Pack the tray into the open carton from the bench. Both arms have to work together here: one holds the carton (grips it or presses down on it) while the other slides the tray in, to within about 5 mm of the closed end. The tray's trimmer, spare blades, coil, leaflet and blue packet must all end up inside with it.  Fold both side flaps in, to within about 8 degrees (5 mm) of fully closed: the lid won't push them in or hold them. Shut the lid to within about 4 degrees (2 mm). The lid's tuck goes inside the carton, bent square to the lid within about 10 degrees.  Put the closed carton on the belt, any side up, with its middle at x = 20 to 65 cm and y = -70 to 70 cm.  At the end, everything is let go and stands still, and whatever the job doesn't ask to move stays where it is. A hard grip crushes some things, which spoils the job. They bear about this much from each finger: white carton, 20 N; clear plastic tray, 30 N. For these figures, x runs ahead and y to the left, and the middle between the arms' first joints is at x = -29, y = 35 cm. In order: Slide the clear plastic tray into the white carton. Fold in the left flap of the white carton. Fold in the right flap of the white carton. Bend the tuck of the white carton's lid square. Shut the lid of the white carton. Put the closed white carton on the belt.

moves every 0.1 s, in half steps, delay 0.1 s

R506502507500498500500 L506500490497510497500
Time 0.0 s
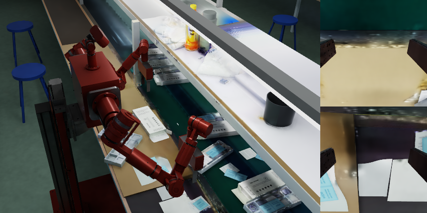C534 R534797551500600499540499408094e514768512 L477796747501600500537500407094e435769734

R516500509500496500500 L511502483496520490500
R529502520500494500500 L521504463494530487500
R537502532500492500500 L528504447493538484500
R548502541501490498500e533472515 L536504428490544481500
R556504548501490498500e535468521 L539506414489550478500
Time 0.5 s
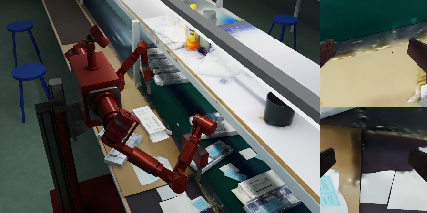C534 R542799559500600500547500412094e518765517 L483796735512599491507490401094e434771731

R560502554500488500500 L540506400487554478500
R566502557500488500500 L538506390486556477500
R567500559501488498500 L533504380486560475500
R565500559501488498500 L528504373486562475500
R562498555498488499500 L519504372484560474500
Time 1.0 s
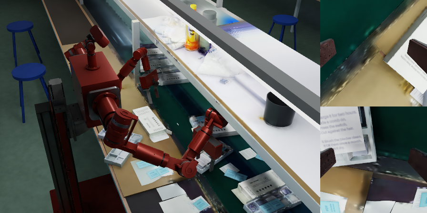C534 R559800575500600501557501418094e525757527 L493797704522592468449483415094e432776724

R557498551500488500500e515470564 L512502373484558474500
R549496544501490498500e508476559 L501502375486558475500
R543494539501492498500 L495500379488556476500
R530494527500494500500 L490500390489550478500
R520494515500496500500 L488498402489544480500e498502499
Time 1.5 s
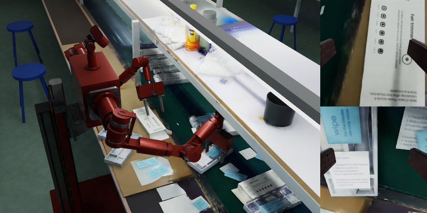C534 R570801587500600501565501424094e529750540 L493798671518582446410492457094e430779718

R511496504 L488498418492538484500e501498509
R505496498e494506515 L490498433493534486500
R501496496e491508516 L495498455493522491500
L499500471498510495500
R503496497 L501500487
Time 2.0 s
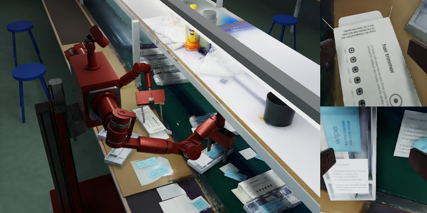C534 R572801588500600501566500425094e528750544 L490798654510577437402499482094e431779717

R503496497 Le498498514
Le498498514
hold
hold
hold
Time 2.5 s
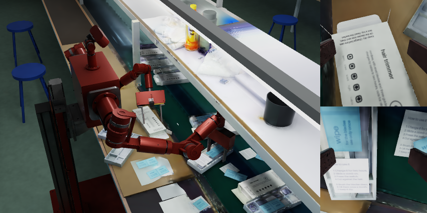C534 R572800588500600501566500425094e528749544 L490797653510577437401499483094e430779717

hold
R502502501500500500473 L501502492501500492500
R504502501500500500473 L500504483502500484500
R506504502500500500462 L501516477503500482500
R507506503500500500471 L502526475503500482500
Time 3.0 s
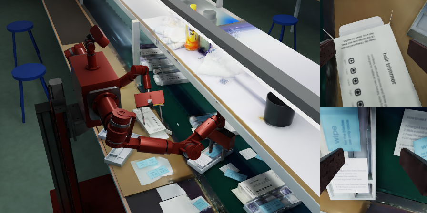C534 R572801587500600501566501425054e528749544 L491799650518576438402509483094e428780717

R509508504500500500460 L502526486502500490500e478510513
R509510504500500500469e492504520 L500522494e492502520
R507512503500500500486e490508520 L509510504
R504514506 L514502508
R503512503 L517498507
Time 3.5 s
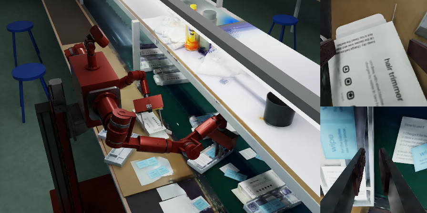C534 R575803589500600501566501425016e527750547 L492803648521576438402513484094e425782718

R502510501 L519498507
R500508500 L510494508497498507500
R500506500 L499492508496496516500
Re491506511 L500494517497494518500e520484519
Re490506513 L503498525498494516500e518482525
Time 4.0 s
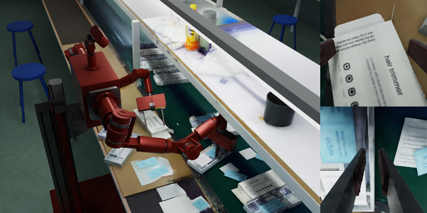C534 R575805588501600501566500425016e527750547 L494802651515576437402504481094e428779720

L504500523499496508485
L502502516499498502485
L501502509500500500495
hold
hold
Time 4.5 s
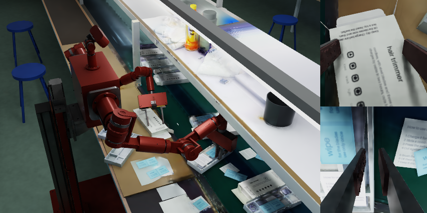C534 R575805589501600501566500425016e526751549 L494802654514576437402500479081e430778722

hold
R500502500
R500504500
R498506499
R498506499
R500504500
R500504500
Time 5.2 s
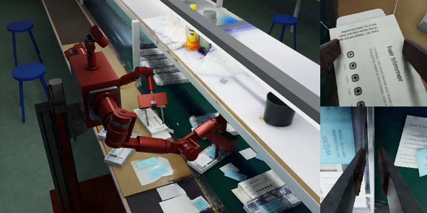C534 R575806588500600501566500425015e525752549 L494802655514576437402500479080e430778723

R500504500e491506511
R500504500e490508513
R499504502
R500504500
R500506500
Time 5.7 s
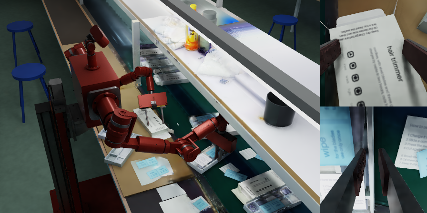C534 R575807589500600501566500425015e524752550 L494802655514576437402500479080e430778723

R500506500
hold
R500504500
R500500500
R500500500
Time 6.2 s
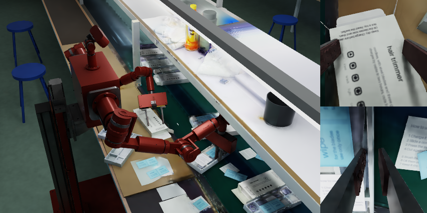C534 R575808589500600501566501425015e524753550 L494802655514576437402500479080e430778723

hold
hold
R500502500500500500495
R500502500500500500495 L500502500
R500500500500500500493 L499504502
R500500500500500500493 L499506502
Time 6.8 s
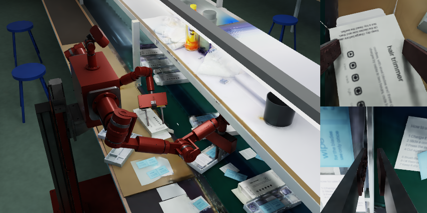C534 R575808589500600501566501425005e524753550 L494802655514577437402500479080e430778723

L499506502
L499504502500502500500
R500492500
R500486500e497498514
R500484500500500500504e497496514
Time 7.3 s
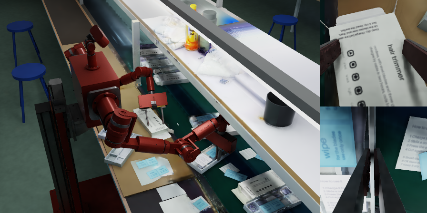C534 R575807588500600500566500425004e524753551 L494803655513576437402500480080e430778723

R499484502
R500490500
hold
hold
hold
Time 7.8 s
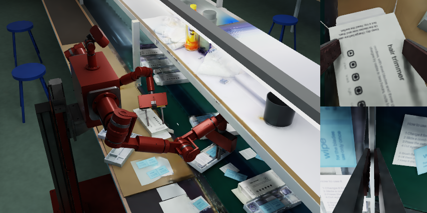C534 R575806588500600500566500425004e524753552 L494803655513576437402500480080e430778723

R494498500500488500500
R487494499500476500500 L502502501
R474494500500464500500
R461494501500456500500
R447496502499448502500
R439498506497442501500
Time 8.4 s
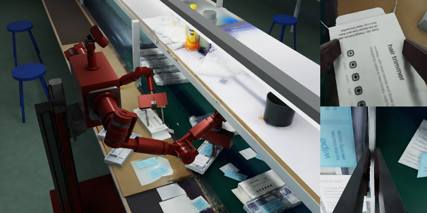C534 R566803589500600501589501454004e521757551 L494803655513576436402500480080e430778723

R432500513497440501500
R426500518499438502500
R425502526499438502500e471528512
R426502535500440500500e470524520
R429504547500444500500
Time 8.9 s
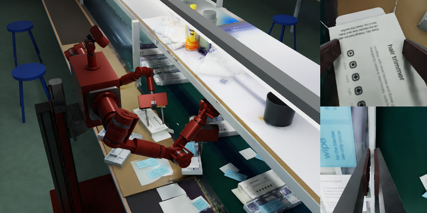C534 R547803595500600499599500512004e516763552 L494803655513576436402500480080e430778723

R435504554499448502500
R444504559499458502500
R452506560500468500500
R459506559500480500500
R465506555500492500500
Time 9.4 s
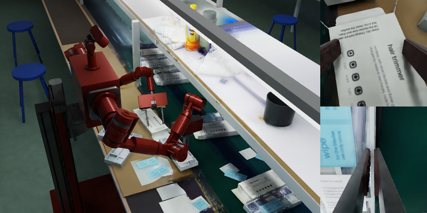C534 R532805610499600499589502546004e510764560 L494803655513576436402500480080e430778723

R472506547
R477504540
R484502528
R491502518
R497502507
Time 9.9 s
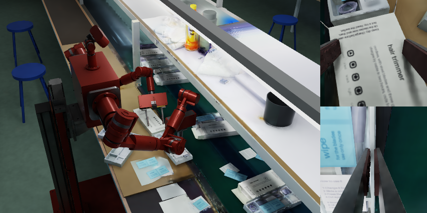C534 R526806620499600499588502547004e507763567 L494803655513576436402500480080e430778723

hold
hold
hold
R499502504
R495506507
R491504516
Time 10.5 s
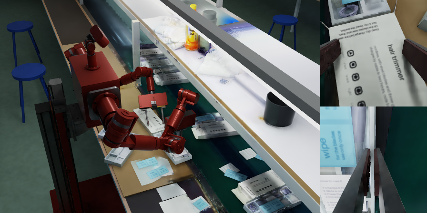C534 R526806621499600499588501547004e505762570 L494803655513576436402500480080e430778723

R488502523
R481502537
R473500550
R468500558
R467500560
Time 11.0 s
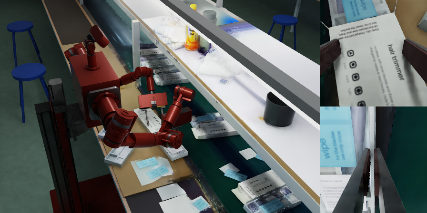C534 R520807632499600499588502547004e502759576 L494803655513576436402500480080e430778723

R471500555
R475500550
R481500537
R486500524
R494500510
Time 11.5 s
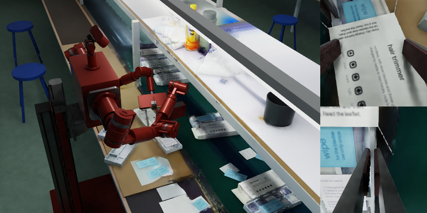C534 R514807643499600499588502547004e498754584 L494803655513576436402500480080e430778723

hold
hold
hold
R500502500500502500514
R500502500500502500508
R500490500
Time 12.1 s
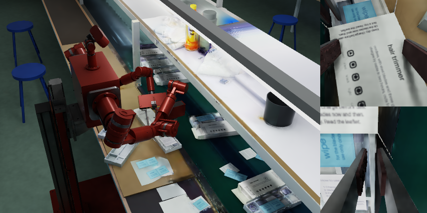C534 R515807644500600499589501546014e498755583 L494803655513576436402500480080e430778723

R500478500
R509474463507500503500
R520472424515500506500
R527486401522502511500
R529498391526502515500
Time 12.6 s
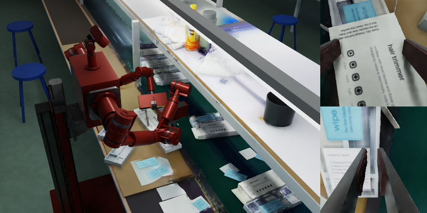C534 R518801630495599510588500547012e502762571 L494803655513576436402500480080e430778723

R532506390530502516500e523564369
R527514396532502517500e511558366
R523526410530504516495
R520534424528504516495
R507532462523502512500
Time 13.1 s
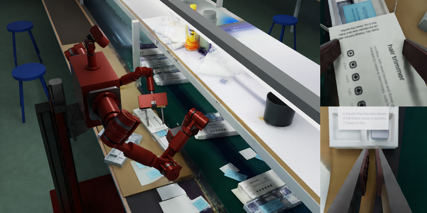C534 R524805605480591537588500547006e503776544 L494803655513576436402500480080e430778723

R499532493518502509500
R490518515509500506500
R487504523
R476500544
R465502559
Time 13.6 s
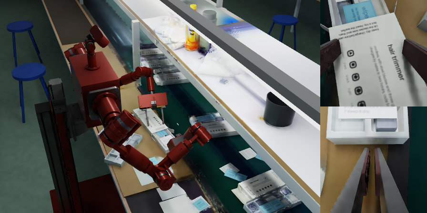C534 R521809609476586545589500546005e497780540 L494803655513576436402500480080e430778723

R458504572
R452504582
R450502586
R452502582
R457502575
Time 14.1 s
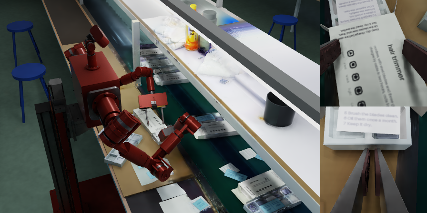C534 R509810631477586545589500546005e492780552 L494803655513576436402500480080e430778723

R460502568
R472500549e499492519
R481500531e509494506
R492500514
hold
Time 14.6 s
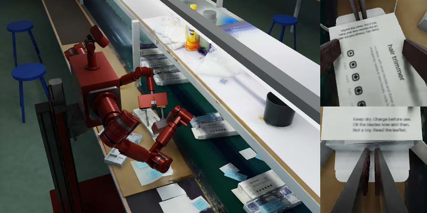C534 R502810642477586545589500546005e490778559 L494803655513576436402500480080e430778723

hold
hold
R496502509
R491504518
R493502512
hold
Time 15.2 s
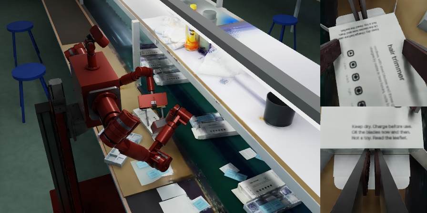C534 R501810644477587545589500546005e490778559 L494803655513576436402500480080e430778723

R505494476
R509490450
R497498432e507520445
R488502424e498524436
R457502431
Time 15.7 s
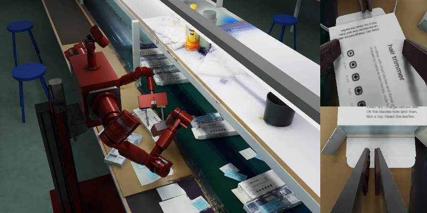C534 R499809629477586545589499546005e488782551 L494803655513576436402500480080e430778723

R426502442
R431502474
R444504501
R472502521
R495500535
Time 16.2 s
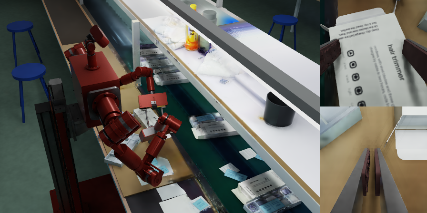C534 R485809626476586545588500547005e482786547 L494803655513576436402500480080e430778723

R518498540
R534498538
R537500537
R534500538e536480517
R526498532e533482513
